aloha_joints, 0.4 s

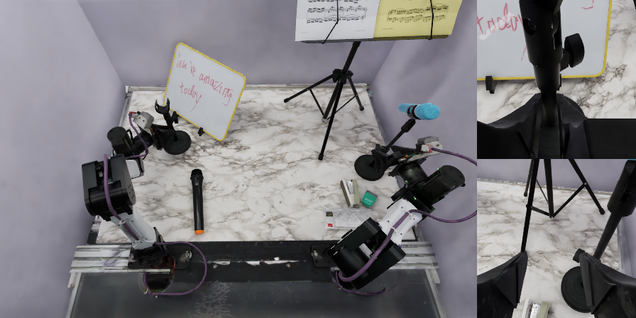R joints -56 57 30 20 -69 -6, 275 -423 227, 97 24 -4, 24 -97 -2, 59. L joints 17 101 41 57 59 0, 426 289 142, 74 -67 -4, -67 -74 7, 16. Camera -165 35 949, 50 0 -87, -1 -100 -1
[0.302, 1.767, 0.712, 0.988, 1.035, -0.008, 0.18, -0.970, 0.992, 0.518, 0.351, -1.204, -0.106, 0.69]

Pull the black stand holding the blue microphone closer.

[0.401, 1.802, 0.767, 1.131, 0.940, -0.011, 0.00, -1.043, 1.223, 0.614, 0.541, -1.210, -0.057, 0.70]
